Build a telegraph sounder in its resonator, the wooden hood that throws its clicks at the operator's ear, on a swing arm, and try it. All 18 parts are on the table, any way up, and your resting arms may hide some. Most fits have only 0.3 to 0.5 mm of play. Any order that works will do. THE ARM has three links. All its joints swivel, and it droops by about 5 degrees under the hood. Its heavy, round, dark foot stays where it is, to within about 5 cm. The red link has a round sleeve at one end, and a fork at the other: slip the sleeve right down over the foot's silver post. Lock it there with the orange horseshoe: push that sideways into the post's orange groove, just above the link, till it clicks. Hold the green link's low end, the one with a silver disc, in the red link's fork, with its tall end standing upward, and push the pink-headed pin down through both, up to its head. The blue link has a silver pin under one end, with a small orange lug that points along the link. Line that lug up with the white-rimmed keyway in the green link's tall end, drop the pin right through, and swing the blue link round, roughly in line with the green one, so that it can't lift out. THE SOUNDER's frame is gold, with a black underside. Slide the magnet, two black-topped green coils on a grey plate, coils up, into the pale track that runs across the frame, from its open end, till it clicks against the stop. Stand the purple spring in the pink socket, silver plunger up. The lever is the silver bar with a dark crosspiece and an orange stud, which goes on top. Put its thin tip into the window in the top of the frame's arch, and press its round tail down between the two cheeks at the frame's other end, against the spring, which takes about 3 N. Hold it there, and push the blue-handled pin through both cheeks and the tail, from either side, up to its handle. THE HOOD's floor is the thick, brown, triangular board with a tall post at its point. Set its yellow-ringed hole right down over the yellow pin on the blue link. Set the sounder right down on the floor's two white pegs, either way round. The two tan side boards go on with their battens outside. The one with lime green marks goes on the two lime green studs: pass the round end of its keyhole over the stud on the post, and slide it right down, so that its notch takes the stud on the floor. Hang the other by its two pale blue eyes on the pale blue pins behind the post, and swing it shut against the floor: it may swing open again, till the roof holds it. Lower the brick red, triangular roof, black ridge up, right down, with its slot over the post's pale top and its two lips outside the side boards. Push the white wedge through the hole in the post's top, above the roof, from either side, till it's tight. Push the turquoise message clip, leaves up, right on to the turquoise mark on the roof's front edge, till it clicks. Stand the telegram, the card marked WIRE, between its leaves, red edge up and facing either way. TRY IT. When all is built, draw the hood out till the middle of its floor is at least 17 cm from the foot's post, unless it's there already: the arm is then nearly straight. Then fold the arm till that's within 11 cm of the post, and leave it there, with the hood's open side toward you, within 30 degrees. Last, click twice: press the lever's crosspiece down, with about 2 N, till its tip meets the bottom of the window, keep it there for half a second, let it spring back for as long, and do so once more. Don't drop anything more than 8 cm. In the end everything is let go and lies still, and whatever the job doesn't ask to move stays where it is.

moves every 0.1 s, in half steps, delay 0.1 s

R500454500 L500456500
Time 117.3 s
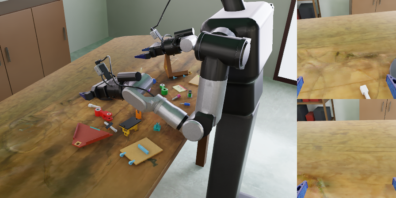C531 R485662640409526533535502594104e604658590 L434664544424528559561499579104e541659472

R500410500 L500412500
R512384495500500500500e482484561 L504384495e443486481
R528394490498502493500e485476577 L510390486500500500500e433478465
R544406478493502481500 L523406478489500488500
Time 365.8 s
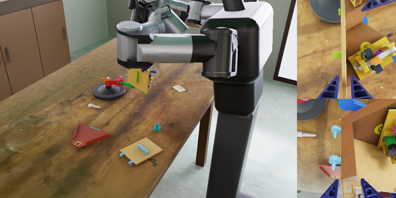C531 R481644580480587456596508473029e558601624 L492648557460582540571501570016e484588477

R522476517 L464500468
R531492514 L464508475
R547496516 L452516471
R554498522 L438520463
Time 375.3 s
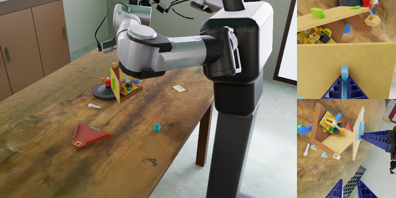C531 R487606591483568429521432430019e563583630 L478636549486585550485448584008e491581449

L489460551517482491494
L490458549517484492494
Re504486501 L488458548515482492494
Re504484501 L488454555518480489494
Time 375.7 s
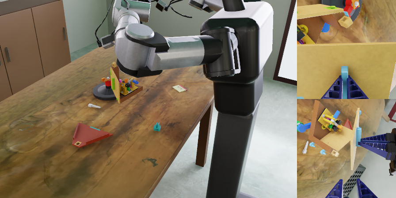C531 R487606590483567428521431431019e562582629 L476628558485581557470441575008e489581453

R499502504 L490458549515484490494
L488460547515486492494e489512530
L489458551515484490494e488512532
L491464545515484490494
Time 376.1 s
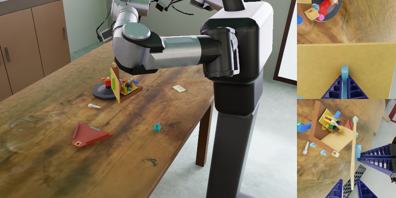C531 R487607591483568429520432430019e563581629 L474620569483575564457436563008e487583458

L493476525510492495494
L496480522507494496493
L495478525508492494493
L497478524508494494493
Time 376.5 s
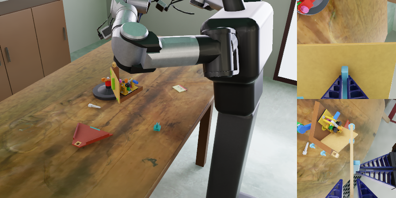C531 R487607591483568429520432430019e563580629 L473616574482571568450434556008e486583462

Re504486501 L495482517506494495493
Re504486501 L495484515505496497493
R501504504 L496486513505496497493
L496488513505496497493
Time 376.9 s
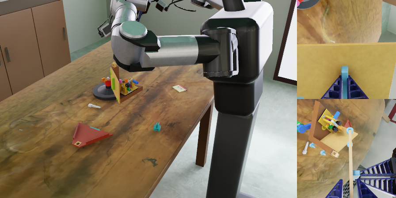C531 R487606591483568429520432429019e563579629 L472614577482570569446434552008e486583464

L498486514505496497493
L498486514505496497493
L499490510
L498494506
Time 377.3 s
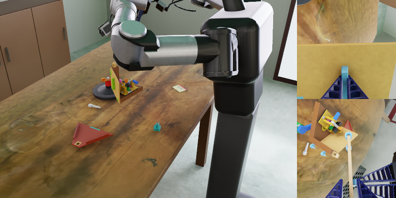C531 R487607591483568429520432430019e563579629 L472612579482568571444434550008e485583465

L499496502
hold
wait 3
R498512487
R497522476
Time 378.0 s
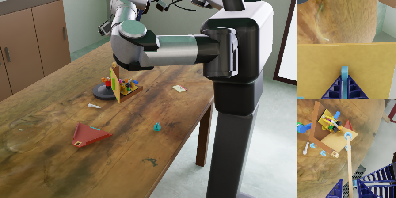C531 R486607590482568429520432430019e564579630 L472612580482568571444434549008e485583466

R501524477
R501518484500502500500
R498516485
R500516485
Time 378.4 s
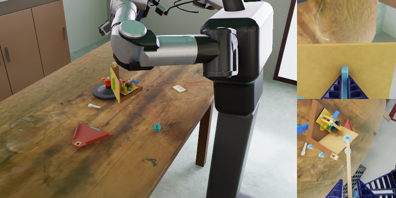C531 R486611586482568429520432430019e565581631 L472611580482568571444433549008e485583466

R500514487
R499514489
R499514489
R499514489
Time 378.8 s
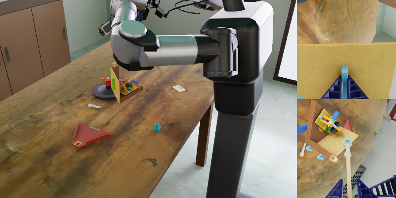C531 R485612584481568429520432430019e565582632 L472611580481568571444433549008e485583466

R501512490
R502508494
R501506498
R500504500501500498482
